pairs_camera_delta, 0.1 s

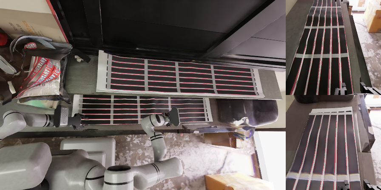R 185 166 978, 43 12 90, 11 98 -18, 34. L -336 156 843, 51 18 84, 6 97 -23, 35. Camera 1001, 21 -24 -95

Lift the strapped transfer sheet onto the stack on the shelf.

R: position x=+11 y=+6 z=+17 rotation rx=-1.2 ry=+2.4 rz=+1.1 grip=-1 | L: position x=+14 y=+7 z=+28 rotation rx=-0.2 ry=-0.3 rz=+0.5 grip=-1
